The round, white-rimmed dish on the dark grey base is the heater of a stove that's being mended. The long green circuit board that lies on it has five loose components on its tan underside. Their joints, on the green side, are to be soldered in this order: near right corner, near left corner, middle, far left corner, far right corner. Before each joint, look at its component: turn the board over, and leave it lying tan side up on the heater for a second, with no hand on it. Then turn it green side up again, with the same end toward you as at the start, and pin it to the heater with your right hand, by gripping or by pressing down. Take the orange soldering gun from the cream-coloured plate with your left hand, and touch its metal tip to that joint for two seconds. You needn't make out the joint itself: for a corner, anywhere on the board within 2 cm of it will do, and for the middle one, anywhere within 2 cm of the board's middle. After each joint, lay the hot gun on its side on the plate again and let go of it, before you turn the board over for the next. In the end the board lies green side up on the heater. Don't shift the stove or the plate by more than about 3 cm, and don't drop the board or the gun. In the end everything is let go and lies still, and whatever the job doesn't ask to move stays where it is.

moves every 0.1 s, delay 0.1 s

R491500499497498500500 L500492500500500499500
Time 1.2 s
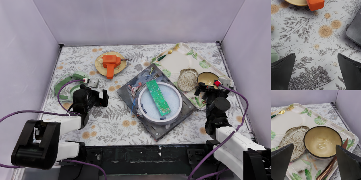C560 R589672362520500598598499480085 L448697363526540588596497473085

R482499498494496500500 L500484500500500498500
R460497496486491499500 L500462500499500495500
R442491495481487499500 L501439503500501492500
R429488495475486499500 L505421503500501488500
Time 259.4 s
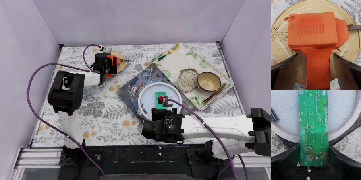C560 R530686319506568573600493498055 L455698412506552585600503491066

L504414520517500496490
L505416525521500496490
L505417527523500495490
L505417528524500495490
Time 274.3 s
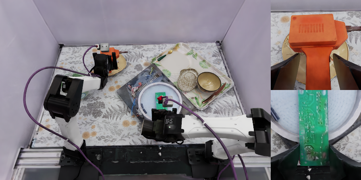C560 R529686318506569572600493498055 L456683413498526597600497502066

L502477504508501499490
L502481503506501499490
L502486502504501500490
L502491502503501500490
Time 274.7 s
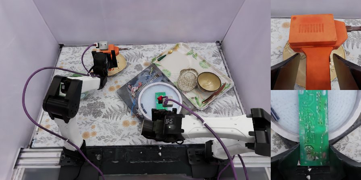C560 R529686318506569572600493498055 L456678414498521598600496502066

L502496502
L502498502
L502504503501501501490
L502511503499501501490
L502525503496501502490
L502538503494501502490
L502550502491501503490
L502562501488501504490
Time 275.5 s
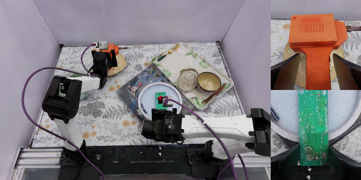C560 R529686318506569572600493498055 L456679414498521598600496503066

L501566499487501504490
L501563498487501504490
L501553497489501503490
L501546497491501503490
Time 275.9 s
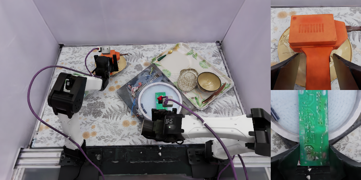C560 R529686318506569572600493498055 L456692414498530595600499503066

L501539497492501503490
L501535497493501502490
L501531497494501502490
L501528498495501502490
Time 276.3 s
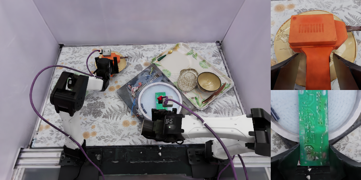C560 R529686318506569572600493498055 L456696414498533595600499503066

L501527498495501502490
L501527498495501502490
L501527498495501502490
L501525498495501502490
